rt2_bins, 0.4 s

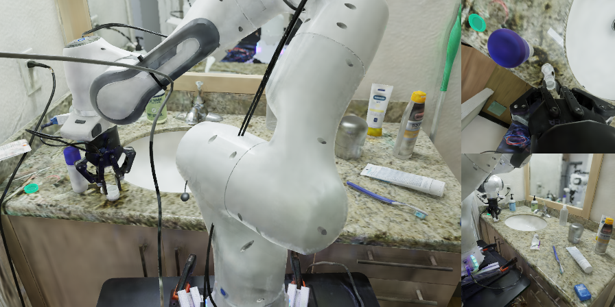R 325 303 37, -1 0 -100, 47 -88 0, 29. Camera -402 46 577, 85 -3 -53, -3 -100 0

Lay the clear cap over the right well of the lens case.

0 127 128 127 128 128 128 255
